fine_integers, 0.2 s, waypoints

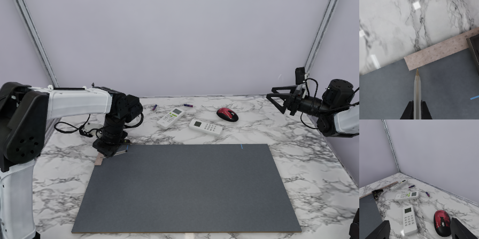R 453 -301 211, 60 80 1, 79 -59 -19, 67. L 333 270 68, 11 34 -93, 92 -39 -4, 7. Camera -186 36 656, 76 -2 -65, -3 -100 -1
45316,-30054,21093,-16830,-6468,-15393,6739,33322,27041,6793,-24067,-15795,-4159,729

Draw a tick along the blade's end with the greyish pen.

45306,-30051,21065,-16836,-6463,-15387,6788,32441,28641,7517,-23575,-16298,-3550,0
